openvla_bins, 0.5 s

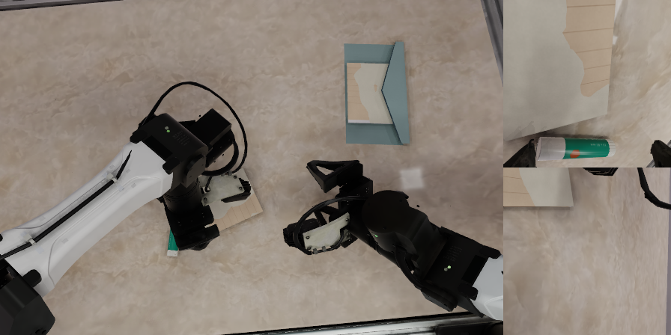R 109 36 662, -57 -41 71, -17 -79 -59, 90. L -105 98 706, 2 55 84, 38 77 -51, 87. Camera 752, -2 -25 -97

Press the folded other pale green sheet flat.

130 128 127 129 127 128 242 138 145 134 179 117 132 254
